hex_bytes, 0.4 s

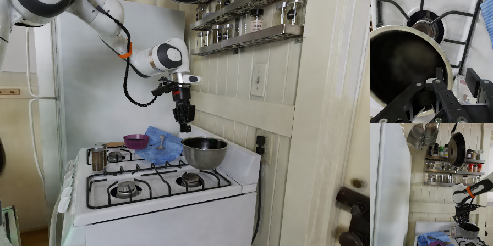R 10 183 866, 15 98 -15, -50 20 84, 35. Camera 361, 1 18 98, 100 -4 0

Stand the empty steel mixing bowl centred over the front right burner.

76D7C681280A8347D3998
